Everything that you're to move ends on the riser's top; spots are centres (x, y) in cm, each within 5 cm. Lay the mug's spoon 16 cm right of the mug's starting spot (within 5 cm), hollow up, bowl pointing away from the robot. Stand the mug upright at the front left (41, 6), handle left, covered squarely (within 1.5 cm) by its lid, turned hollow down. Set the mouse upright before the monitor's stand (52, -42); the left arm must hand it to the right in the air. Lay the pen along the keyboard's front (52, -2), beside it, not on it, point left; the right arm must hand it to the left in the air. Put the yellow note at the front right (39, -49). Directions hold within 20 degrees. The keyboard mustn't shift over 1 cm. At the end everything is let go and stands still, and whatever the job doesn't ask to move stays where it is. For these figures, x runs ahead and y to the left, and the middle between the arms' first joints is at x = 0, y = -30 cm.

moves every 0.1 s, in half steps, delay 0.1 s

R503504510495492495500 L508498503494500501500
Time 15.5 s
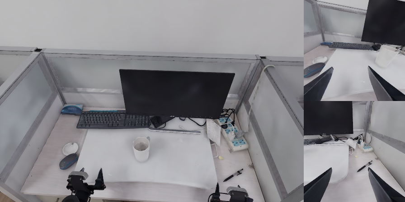C545 R586717332512516598599501488088 L435710349511508599598482490088

R504508518491484489500 L519496506488500503500
R501504528492470483500 L523488509484498504500
R500494536493462477500 L521486510484498504500
R499488540495460474500 L523486511482496504500
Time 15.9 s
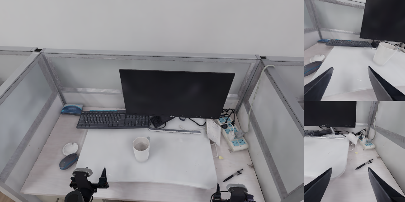C545 R589723336502528596600493500088 L440710350514518597598483490088

R499488540495458472500 L528488513478496505500
R503494540493460473500 L530486513477496507500
R502498538491460473500 L530488513476496505500
R502502538491460473494 L530490513476496505494
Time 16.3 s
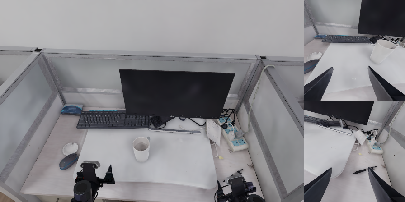C545 R590723344484537591595480525088 L447708352513534593599486491088

R504508536487460473494 L531490510476498505494
R504514532485462476492 L531488508476498505491
R504516530485462476494 L531490508476498505494
R504518530485462478490 L529492509477496507490
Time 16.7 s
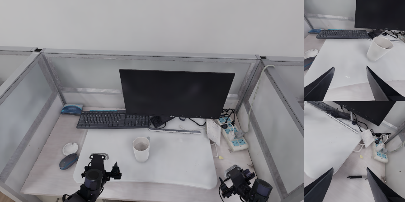C545 R592726351470550582582469548078 L454706354513549586599488492078

R504516530483460478493 L529492507475496507492
R503516528483460478488 L529490507477496507487
R501516526483462478490 L531490506476498505490
R501518526483462478486 L531492506475498507487
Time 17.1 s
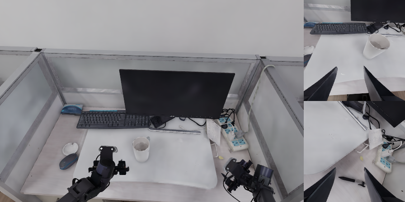C545 R594729358461563567563465569064 L462704356510563577599491494062

R505518526481464478490 L531492504475498507491
R507518525481464478489 L533492504474500505489
R505518524481464478493 L533492504474500505492
R507520521479464476492 L535492506474500505491
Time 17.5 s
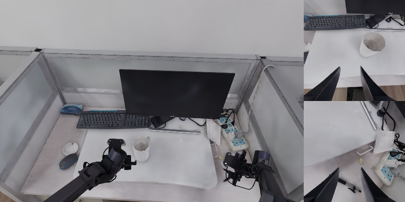C545 R596732365458575551540465585049 L469702358508574566600493495047

R507518521479464476495 L533494506475500507495
R507518521479464478494 L533494506473500507495
R507518521479464478500 L533492508473500507500
R508518519479464478500 L531492508475500507500
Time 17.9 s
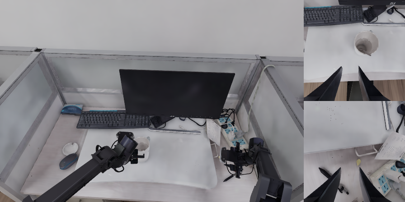C545 R599735372461586532514471595042 L477700361506585553600496495040

R508516519479464478500 L531492506475500507500
R508514517477464479500 L531492506475502507500
R508514513480468480500 L527494505475502507500
R502508502484478488500 L514498500483500506500
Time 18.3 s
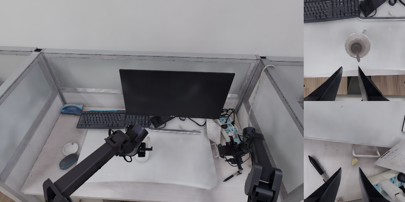C545 R601739379470594514489481598042 L484699365504592540600498495040

R502506502487482489500 L508498497487500506500
R505504505487482489500 L506496499489500505500
R506504503487482489500 L506496499490500503500
R502504498487484491500 L504498498490500503500
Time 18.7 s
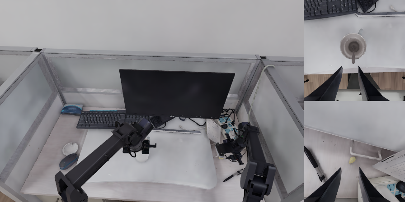C545 R602740382476597506477488596042 L487698365503594533600499494040

R499502494489490495500 L502496498494498503500
R500500496491490495500 L504498500493498505500
R502500500489488493500 L504496500493500505500
R502502502489488493500 L506498499491500505500
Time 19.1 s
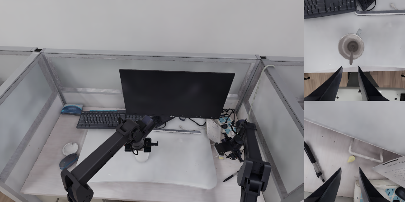C545 R603741385480598501469493595042 L489698366502596529600500495040

R499502492492492497500 L502498496492500503500
R496498486494496499500 L497500494
R497494488 L493498495
R499494490 L494498497
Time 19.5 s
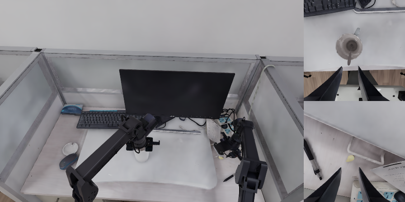C545 R603742385482598498466496594042 L490698366501596527600500494040

R497494490 L496500496
R497492490 L496500496
R499494492 L496500496
R500494496
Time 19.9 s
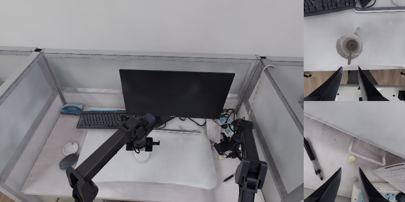C545 R603742384482598497466497594042 L489698366501597526600501494040

R500494498
hold
hold
hold
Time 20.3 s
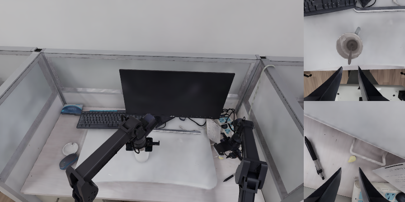C545 R603742384482598496466497594042 L489698366501597526600501494040

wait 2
R498516504 L496508502502504500500
R497534506 L492516503502508500500
R495546507 L497520506502508500500
R493550505 L501520510502506498500
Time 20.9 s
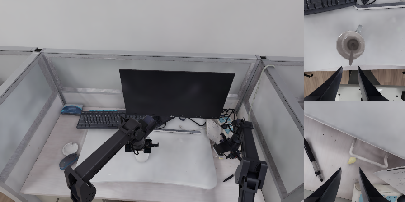C545 R603745384482598496465497594042 L487701366500597526600502492040

R494544503 L503522510
R496536500 L505520509
R498530500 L507514509
R498526498 L507512507
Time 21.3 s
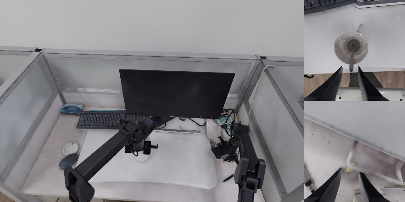C545 R602751384482598497465497594042 L487705367500597526600503491040

R498522498 L505506505
R498520498 L504500502
R498520498496500500476 L506498501500502498461
R498520498496500500476 L506498499500502498461
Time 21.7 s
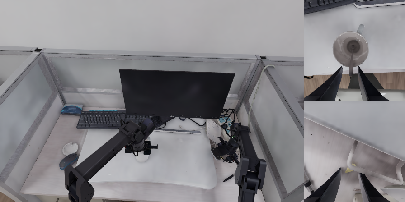C545 R602751383483598497465497594032 L487706368500597526600502491025

R496520500498500502486 L504498500500502498476
R496520502 L504498500500502498492
R496518502 L504498500500502498492
R496518502 L504500500500502498492
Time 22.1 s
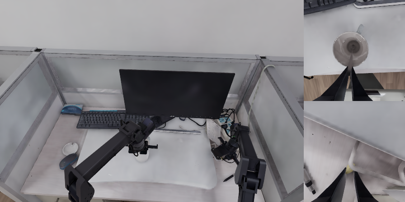C545 R602751383483598497465497594019 L487706368500597526600502491009

R496518502
R498500504 L502478502502504498492
R500482504 L500456504502506498492
R502466500 L494436497512510499492
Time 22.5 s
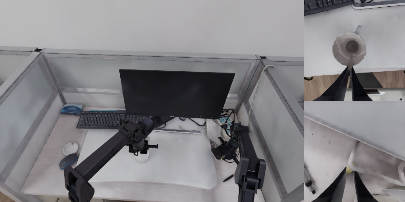C545 R602751384483599497465497594018 L489701368504596528599499488009

R503452492 L486434486518514500492
R502442484 L479432474528516499492
R504430479 L478432468536518498492
R502432480 L480438470540518495492
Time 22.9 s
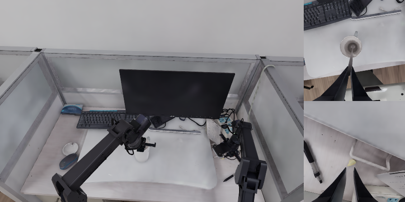C545 R603741383483598496465498594018 L485689363510591541598499478009

R497440478 L481442476541516493492
R495452478 L484452484536512494492
R495458478 L489462489530510494492
R498472486 L496482498518506498492
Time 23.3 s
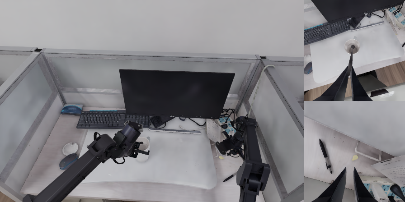C545 R603732380483598496465498594018 L482680357519579558595500468009

R499486492 L498492504508502499492
R500494496 L499498508
R500496496 L499500506
R498496496 L501500506
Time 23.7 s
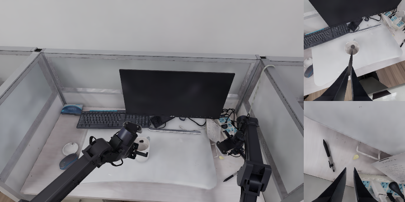C545 R603731379483598496465498594018 L482679357521578559594500467009

R498494498 L501500506
R498496498 L500500504
hold
hold
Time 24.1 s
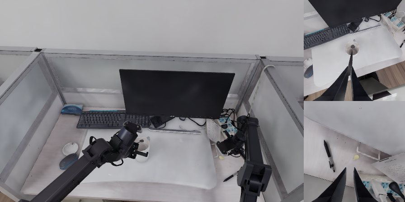C545 R602730379482598496465497594018 L482678357521577560594500467009

hold
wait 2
R502508502500490500500
R502518504500482500500
R505530507500470500509
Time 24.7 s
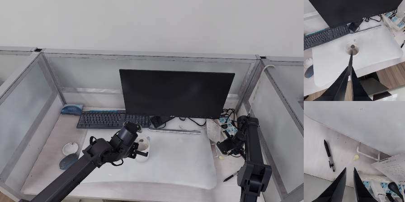C545 R603730379482598496460496592018 L482679358520577560594501467009

R505542509498462500509
R505546509498458498512
R505546507498458498508
R505548509498464496508
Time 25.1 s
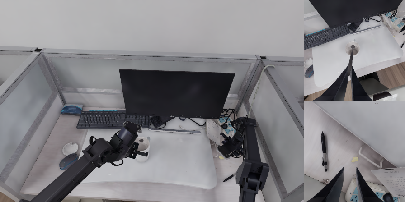C545 R603738381482598492440496580032 L482679358520577560594501467009

R499550512498470498500
R499534508500482498500
R499530510500492498500
R499528512
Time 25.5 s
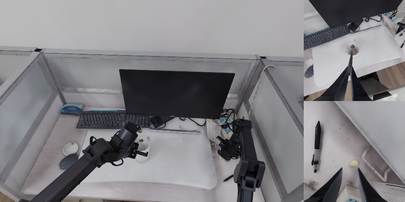C545 R603744382483598490430495572036 L482679358520577560594501467009

R497530510
R497530506
R498526504
R500526502
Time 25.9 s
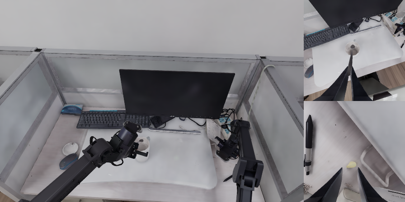C545 R602748384483598490430495571036 L482679358520577560594501467009

R502520502
R502520500
R500524500
R500522500
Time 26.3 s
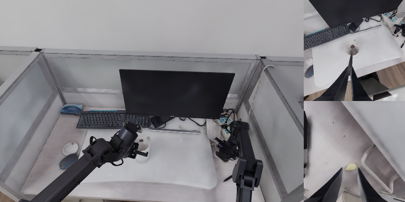C545 R602750384483598490430495571036 L482679358520577560594501467009

R500514500
R500510500
R502508500
R502508500
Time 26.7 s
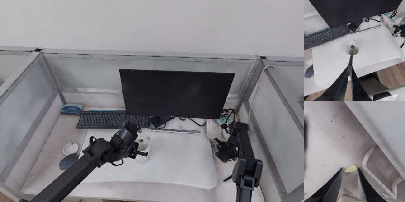C545 R602751384483598490430496571036 L482679358520577560594501467009

R502508500
R502508500
R502506500
R500506500
R500506500
R502506500
R502504500
R500504498
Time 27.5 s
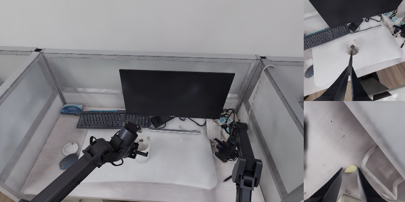C545 R602751384484598489430496571036 L482679358520577560594501467009

R500504498
R500504500
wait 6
R500502498500500498494
R502502498500500498494
R500502500500500500483
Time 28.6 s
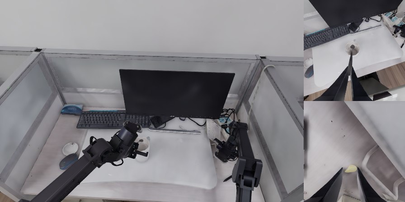C545 R602751383485598489430497571032 L482679358520577560594501467009

R498500502500500502486
R495500505502500504492
R495500505502500504493
R495500507502500504493
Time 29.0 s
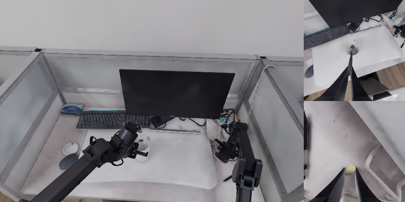C545 R603751383486598488430499571025 L482679358520577560594501467009

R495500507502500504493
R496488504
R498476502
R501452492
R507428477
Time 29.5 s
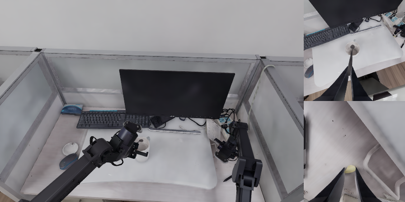C545 R602751383484598488430497571025 L482679358520577560594501467009

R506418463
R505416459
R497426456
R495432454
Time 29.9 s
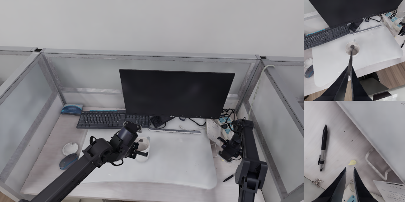C545 R603739377484598489430497571018 L482679358520577560594501467009

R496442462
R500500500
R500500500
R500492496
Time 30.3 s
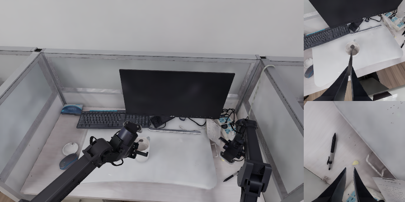C545 R603737375484598489430497571018 L482679358520577560594501467009

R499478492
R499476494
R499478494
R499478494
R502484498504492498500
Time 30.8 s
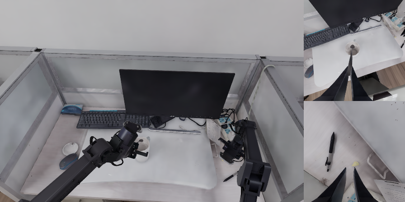C545 R603737375484598488430497571018 L482679358520577560594501467009

R503496506507484495500
R508512513509472493510
R512520515511468491510
R509514511509476493506
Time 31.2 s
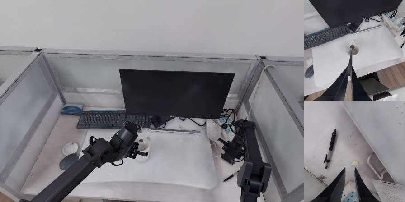C545 R603738376487599491421495561027 L482679358520577560594501467009

R509510511507480493508
R509506511507480493507
R509506511507480493500
R509508509507482493500
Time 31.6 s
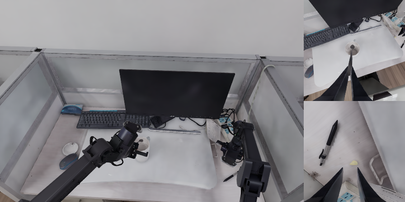C545 R604741378490599493414495551034 L482679358520577560594501467009

R509506511507482493500
R507506511507482493500
R507504507505486495500
R506500503504494496500
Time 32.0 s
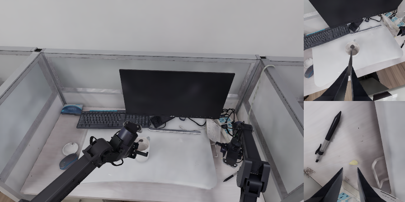C545 R605743379493600496409495542034 L482679358520577560594501467009

R504494502
R504492502
R504494502
R504494502
